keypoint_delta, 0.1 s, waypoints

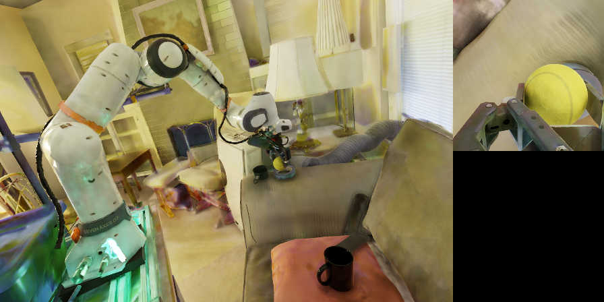R 144 459 952, 9 99 11, -57 -4 82, 65. Camera 801, -8 33 94, 97 24 0

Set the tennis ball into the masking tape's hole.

R518515552482497529526503463
